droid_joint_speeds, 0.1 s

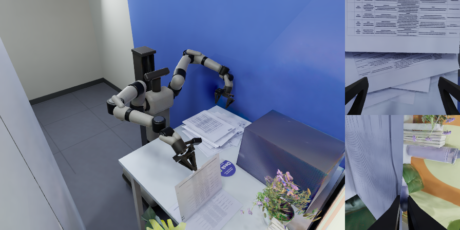R joints -86 59 -65 -90 4 19 -35, 662 -265 221, 82 5 -57, 57 3 82, 8. L joints -64 123 -56 -121 37 -13 -83, 302 354 125, 2 -42 -91, -100 -4 -1, 86. Torso joints 360. Base. Camera 1099 -741 933, -64 52 -56, 63 77 0

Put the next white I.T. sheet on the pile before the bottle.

[-0.19, 0.41, -0.28, -0.54, 0.17, 0.12, 0.01, 1.00, 0.00, 0.00, 0.00, 0.00, 0.00, 0.00, 0.00, 0.00, 0.000, 0.000, 0.000, 0.00]
